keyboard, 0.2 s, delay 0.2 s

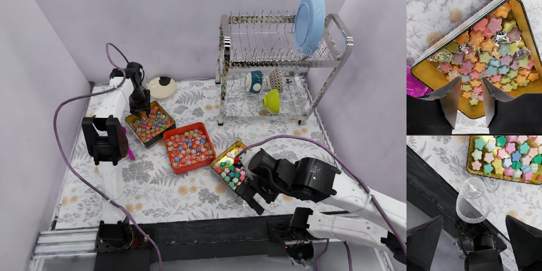R 169 672 194, -30 92 25, 64 -1 77, 92. L -269 757 565, -3 97 24, 99 1 11, 30. Camera 831, -1 86 52, 100 1 0

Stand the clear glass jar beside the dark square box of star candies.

L> x1
